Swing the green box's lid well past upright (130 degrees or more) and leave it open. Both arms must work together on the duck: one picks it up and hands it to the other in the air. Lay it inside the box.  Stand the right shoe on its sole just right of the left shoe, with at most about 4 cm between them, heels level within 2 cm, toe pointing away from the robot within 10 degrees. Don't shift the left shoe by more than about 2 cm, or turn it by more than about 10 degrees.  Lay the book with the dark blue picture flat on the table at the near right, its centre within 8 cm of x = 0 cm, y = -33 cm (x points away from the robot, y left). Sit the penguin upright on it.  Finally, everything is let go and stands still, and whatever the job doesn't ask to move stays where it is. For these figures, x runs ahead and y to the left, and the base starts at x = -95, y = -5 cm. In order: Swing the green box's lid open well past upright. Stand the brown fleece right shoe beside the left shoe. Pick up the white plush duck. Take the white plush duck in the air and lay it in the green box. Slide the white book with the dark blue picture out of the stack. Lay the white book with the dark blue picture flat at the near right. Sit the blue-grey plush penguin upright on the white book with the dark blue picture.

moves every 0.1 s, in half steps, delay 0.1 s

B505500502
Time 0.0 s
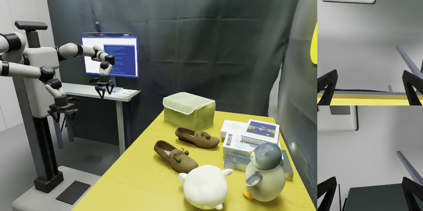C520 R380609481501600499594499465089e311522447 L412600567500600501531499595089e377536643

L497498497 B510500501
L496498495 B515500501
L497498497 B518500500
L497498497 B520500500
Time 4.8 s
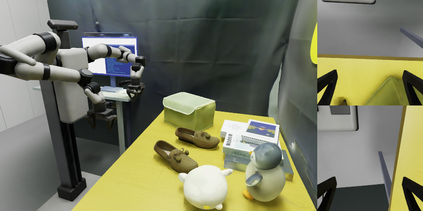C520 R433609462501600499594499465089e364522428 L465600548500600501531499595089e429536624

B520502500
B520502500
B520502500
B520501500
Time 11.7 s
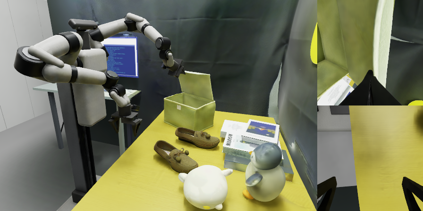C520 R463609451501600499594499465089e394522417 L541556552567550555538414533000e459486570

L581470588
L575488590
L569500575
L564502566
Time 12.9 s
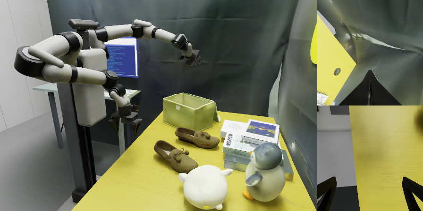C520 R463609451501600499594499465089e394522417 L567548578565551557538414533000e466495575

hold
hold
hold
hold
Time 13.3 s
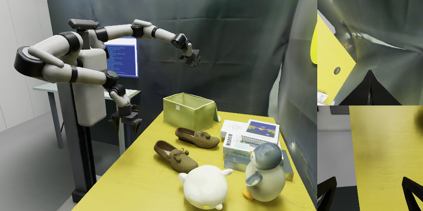C520 R463609451501600499594499465089e394522417 L567547577565551556538414533000e466495575

hold
R508500497499490498460
R515502495501478497460
R526506489501458496467
R536508481500442494487
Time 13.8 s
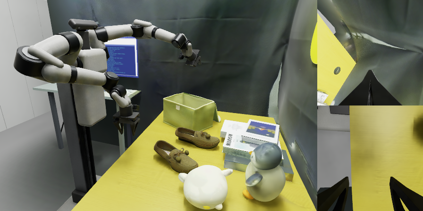C520 R465609452503600501597497477049e394522417 L567547577565551556538414533000e466495575

R541508479500434494500e502482506
R544510476500434494500e511490502
R552504479500432489500
R553506487502430489500
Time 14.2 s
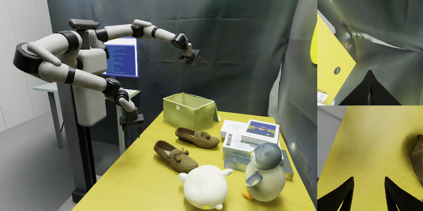C520 R473612448507600504597493523041e394520418 L567547577565551556538414533000e466495575

R550508486502432489500
R543516491504434492500
R533512497502450495500
R525508499501468496500
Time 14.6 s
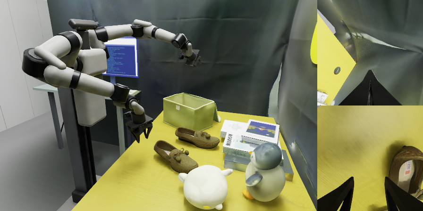C520 R482613444510599509576486563041e400524417 L567547577565551556538414533000e466495575

R512506504501484497500
R505504502
R501502502
hold
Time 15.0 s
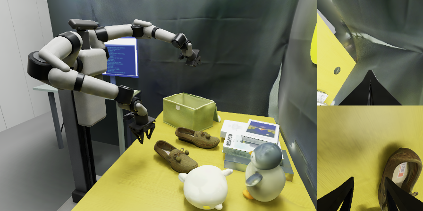C520 R484614445511599511569485571041e403526417 L567547577565551556538414533000e467495575

B506501500
B511501500
B516501500
B519501500
B519501500
B519501500
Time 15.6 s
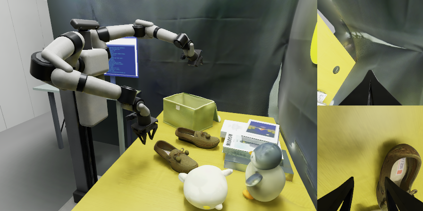C520 R488614443511599511569484571041e406526416 L571547576565551556538414533000e469495574

B519501500
B519501500
B519501500
B519501500
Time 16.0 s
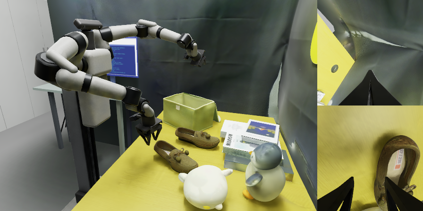C520 R492614442511599511569484571041e411526415 L575547574565551556538414533000e474495573

B519501500
B519501500
B519501500
B519501500
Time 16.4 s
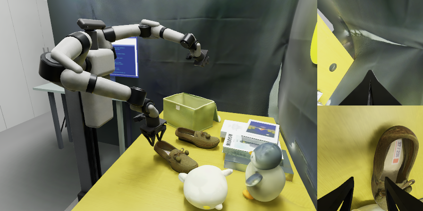C520 R497614440511599511569484571041e415526413 L580547573565551556538414533000e478495571

B519501500
B519501500
B519501500
B519501500
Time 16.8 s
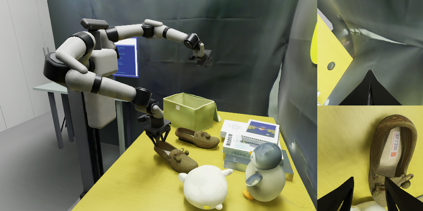C520 R501614439511599511569484571041e420526411 L584547571565551556538414533000e483495569

B519501500
B514501500
B509501500
hold
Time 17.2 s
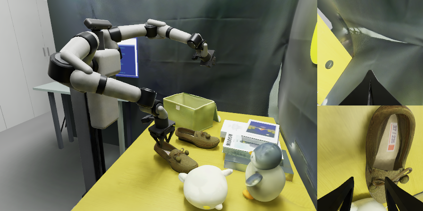C520 R506614437511599511569484571041e424526410 L588547570565551556538414533000e487495568

hold
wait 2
R501518504
R503536509
R505568515
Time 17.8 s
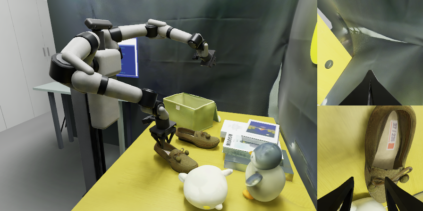C520 R507615437511599511568484572041e425527410 L589547569565551556538414533000e488495568

R508588516
R505580515
R504562516
R505534507
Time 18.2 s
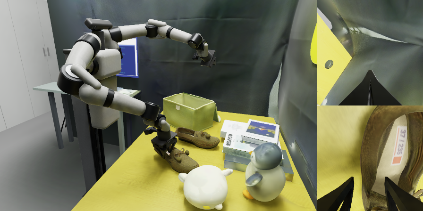C520 R508630439511599511568484572041e430536410 L589547569565551556538414533000e488495568

R501520502
R499508498500504500460
R501504497500504500460
R499502498500502500473
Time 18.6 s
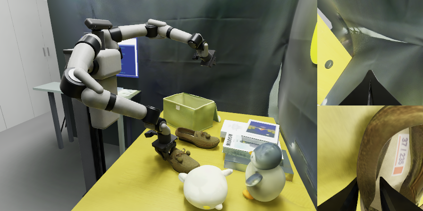C520 R509633440511599512568484571027e431539411 L589547569565551556538414533000e488495568

R499502498500502500475
R499502498500502500475
R499502498500502500475
R502488499
R505476502
R508464504
R510452505
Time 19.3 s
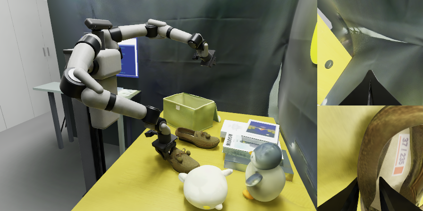C520 R509632441511599512569484570026e431538411 L589547569565551556538414533000e488495568

R508464499
R505480496
R501492496
R499492498
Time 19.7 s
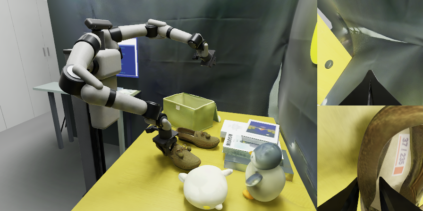C520 R509628441511599512569484571026e430536411 L589547569565551556538414533000e488495568

R499492498
R502492499
R502494499
hold
hold
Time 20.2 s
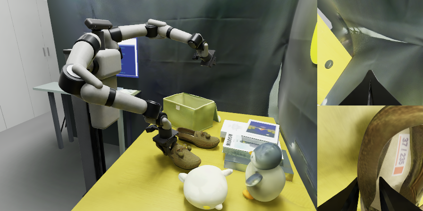C520 R510627441511599512569484571026e431536411 L589548569565551556538414533000e488495568

hold
R517500507500490500490
R533500514500482500490
R570500534500462500490
R596498548499448498490
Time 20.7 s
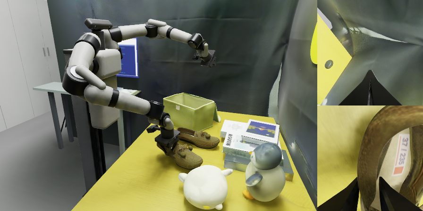C520 R513628442509599512563485576026e435538413 L589548569565551556538414533000e488495568

R600506559501448497490
R586512567504454499490
R553524558504472499490
R528532549504488499490
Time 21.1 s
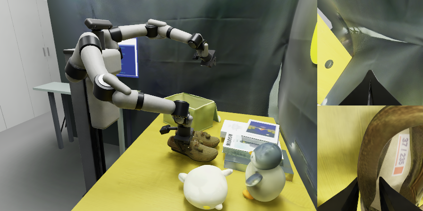C520 R530629449505599513536486592026e453546423 L589548569565551556538414533000e488495567

R506532530
R498526511
R498512507
R499508504
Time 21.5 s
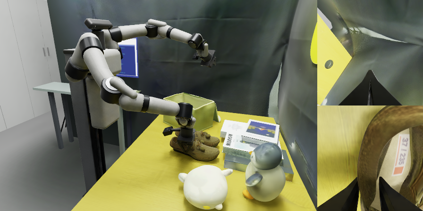C520 R532633454505599514533485593026e457549427 L589548569565551556538414533000e488495568

R498506505
R498504505
R498506505
R497506503
R498504505
R497504503
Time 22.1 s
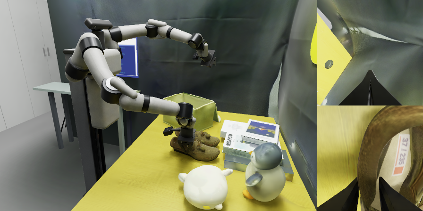C520 R533633454506599514533485593026e457549428 L589548569565551556538414533000e488495568

R497504503
R497504503
R497504503
R498504501
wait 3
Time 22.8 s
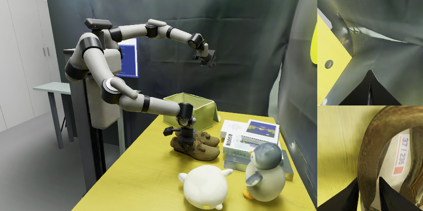C520 R533633454506599515533484593026e457550428 L589548569565551556538414533000e488495568

hold
R498496501
R498492501
R492488501
R486486503
R489492498
R493500492
R497502492
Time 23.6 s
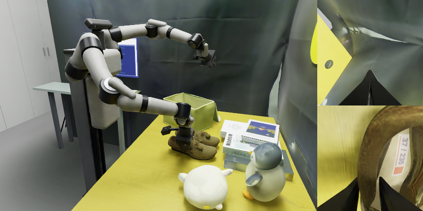C520 R530633456505599515532484593026e456549426 L589548569565551556538414533000e488495568

R500502494
R501502496
R501500496
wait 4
R501500496
R501500496
hold
R501500497500502500521
R499500498500502500521
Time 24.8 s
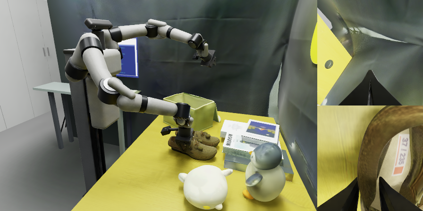C520 R530633456506599515533484593026e455549426 L589548569565551556538414533000e488495568

R499500498500500500519
hold
R499496504
R501496504
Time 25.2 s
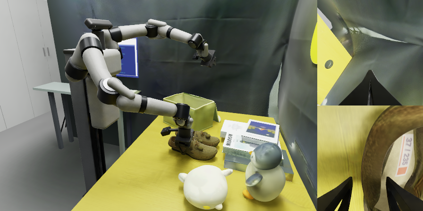C520 R530633455506599515534484593045e455549426 L589548569565551556538414533000e488495568

R501496504
R501496502
hold
R501488497
R501478497
R497446491
R497418480
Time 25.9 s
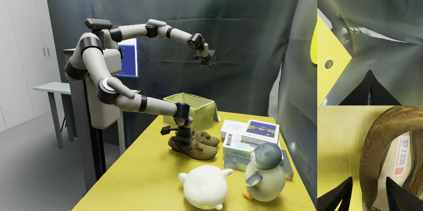C520 R529631456505599516533483593045e454548425 L589548569565551556538414533000e488495568

R496414448494504500513
R494426425492506501513
R484458391489508504508
R483478370489512506500
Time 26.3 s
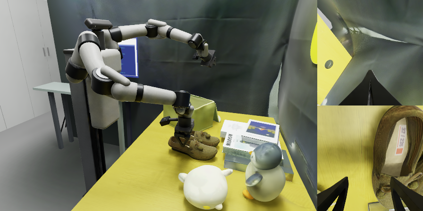C520 R528617447505599513535486593057e452539421 L589548569565551556538414533000e488495568

R486486361487516505500
R486488367487514505500
R490484378491510503500
R490486378490512502500
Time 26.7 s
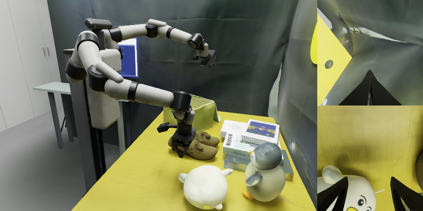C520 R524615420501600505543496590057e450536419 L589548569565551556538414533000e488495568

R495492421494508502500
R497500456
R499506492
R502506506
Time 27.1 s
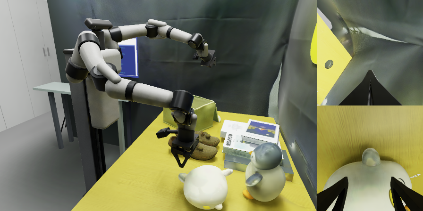C520 R523612403500600500548500588057e453536421 L589548569565551556538414533000e488495568

R502504506
R500504506
R499504504
hold
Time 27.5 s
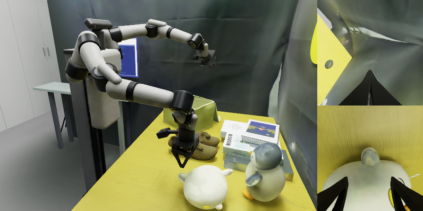C520 R523612403500600500547500588057e454536421 L589548569565551556538414533000e488495568

hold
hold
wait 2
R497518503498502501500
R492536503
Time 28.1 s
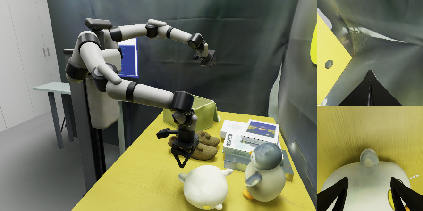C520 R523613404500600501547499588057e454537421 L589548569565551556538414533000e488495568

R492562503
R492578496
R497572499
R503560509
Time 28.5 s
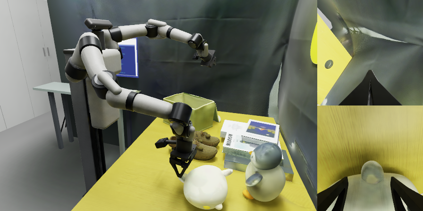C520 R521625404499600499548501588057e453544421 L589548569565551556538414533000e488495568

R506534504
R504516501e509496507
R504502501499502498460e505486502
R505494496497500497460
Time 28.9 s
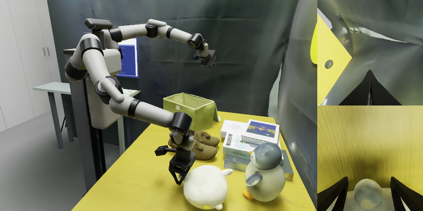C520 R521633405498600502548499588051e455548423 L589548569565551556538414533000e488495568

R512486493499500496460
R508488487497502497470
R505488492497502499472
R509488497499500496473
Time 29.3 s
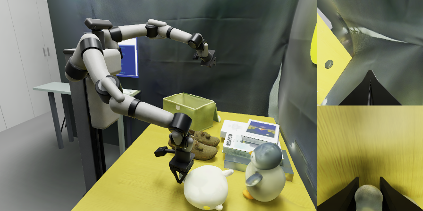C520 R521633405499600501548499588028e455548423 L589548569565551556538414533000e488495568

R507490491497500499474
R502496495
R501482502
R501468508
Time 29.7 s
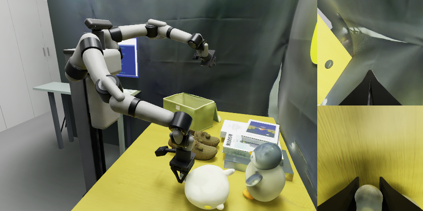C520 R521632405499600501548500587027e455546423 L589548569565551556538414533000e488495568

R502428510
R500396513
R502396510
R505412502494502496490
